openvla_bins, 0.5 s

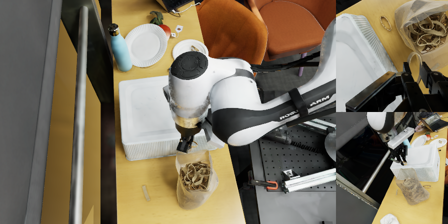R 63 90 777, 7 52 85, -34 82 -47, 21. Camera 1009, 0 -45 -89

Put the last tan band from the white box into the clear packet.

138 166 113 123 124 114 0
